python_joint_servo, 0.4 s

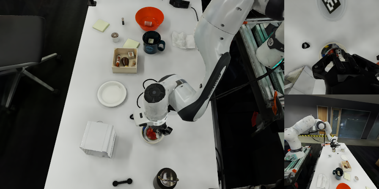R joints 13 55 15 -95 -12 145 -21, 570 305 69, -9 7 -99, -80 59 11, 30. Camera 659 591 1012, -3 -45 -89, -100 6 0
arm.servo_j([0.221, 0.954, 0.258, -1.659, -0.213, 2.536, -0.374])
arm.gripper.move(0.030)

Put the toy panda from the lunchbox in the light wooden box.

arm.gripper.move(0.000)
